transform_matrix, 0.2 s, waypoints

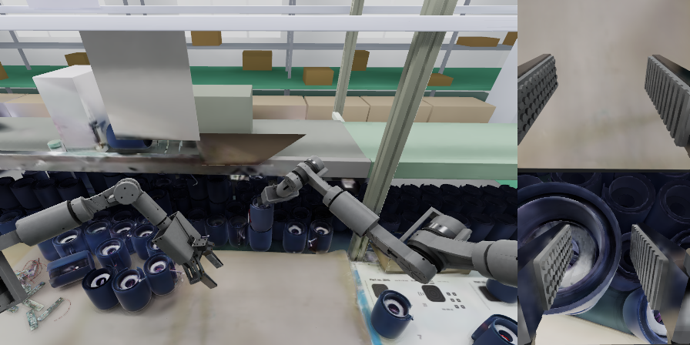R 755 -44 210, 67 13 -73, 24 -97 5, 39. L 472 119 183, -14 -57 -81, -99 10 10, 58. Base. Camera 54 -2 790, 84 0 -55, 0 -100 0
right matrix: 0.706 0.239 0.667 0.755 0.208 -0.970 0.127 -0.044 0.677 0.050 -0.735 0.210; gripper: 0.039
left matrix: -0.026 -0.990 -0.136 0.472 -0.819 0.099 -0.565 0.119 0.573 0.096 -0.814 0.183; gripper: 0.058
base: 0.000 0.000 0.000

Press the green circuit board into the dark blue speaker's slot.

right matrix: 0.704 0.242 0.668 0.748 0.208 -0.969 0.132 -0.042 0.679 0.046 -0.732 0.227; gripper: 0.040
left gripper: 0.060
